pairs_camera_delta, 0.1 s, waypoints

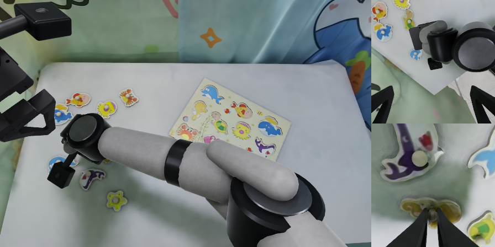R -228 74 592, -6 38 93, -87 -48 14, 11. L -220 -22 310, -3 39 92, 75 62 -23, 89. Camera 607, 6 -38 -93

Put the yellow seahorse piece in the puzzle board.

R: position x=+12 y=-14 z=-16 rotation rx=-0.1 ry=+0.5 rz=+1.0 grip=-11
